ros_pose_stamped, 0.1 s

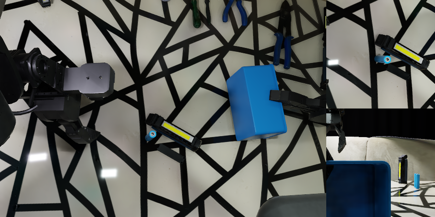R 351 -257 140, 24 97 -5, 0 -5 -100, 3. L 297 192 171, -3 -42 -90, -100 9 0, 70. Camera 150 204 853, 23 -22 -95, -5 -97 22
right_pose: {position: {x: 0.3515, y: -0.2572, z: 0.1405}, orientation: {x: -0.719, y: 0.082, z: -0.090, w: 0.684}}
right_gripper: {position: 0.0030}
left_pose: {position: {x: 0.2972, y: 0.1925, z: 0.1706}, orientation: {x: 0.659, y: -0.719, z: 0.149, w: 0.159}}
left_gripper: {position: 0.0698}

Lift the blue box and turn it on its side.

right_pose: {position: {x: 0.3512, y: -0.2567, z: 0.1340}, orientation: {x: -0.713, y: 0.086, z: -0.086, w: 0.691}}
right_gripper: {position: 0.0000}
left_pose: {position: {x: 0.2972, y: 0.1924, z: 0.1707}, orientation: {x: 0.660, y: -0.719, z: 0.149, w: 0.160}}
left_gripper: {position: 0.0700}
